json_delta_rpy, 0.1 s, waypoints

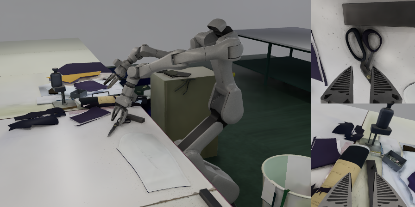R 568 -610 137, 73 1 -68, 16 -98 15, 64. L 605 -153 29, 40 2 -91, -54 81 -22, 55. Camera 1003 1692 833, -32 -88 -34, -94 34 0

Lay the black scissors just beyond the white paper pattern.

{"right": {"position": {"x": -0.8, "y": 0.6, "z": 0.1}, "rotation": {"roll": 0.2, "pitch": -0.4, "yaw": -0.1}}, "left": {"position": {"x": -2.7, "y": 3.9, "z": -3.5}, "rotation": {"roll": 0.3, "pitch": 0.5, "yaw": 0.5}, "grip": 0.45}}
